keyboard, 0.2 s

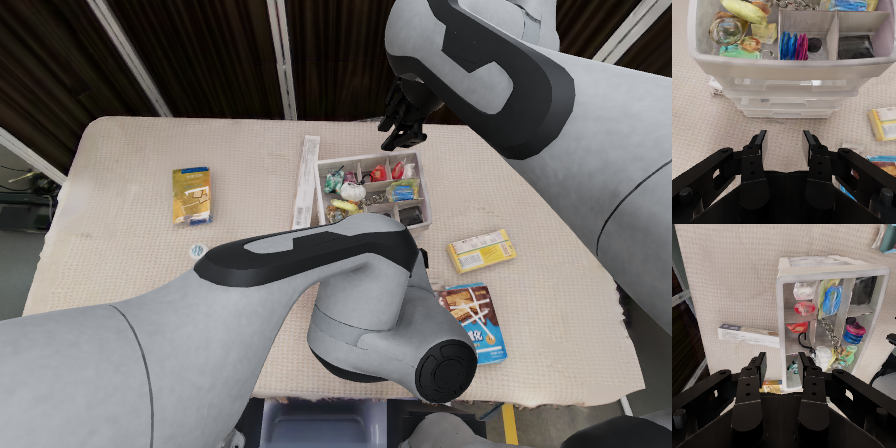R 99 540 390, -34 94 -4, 11 0 -99, 34. L 90 666 159, -7 87 50, 99 0 15, 38. Camera 849, 1 93 37, 100 -1 0

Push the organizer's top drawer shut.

R> x1
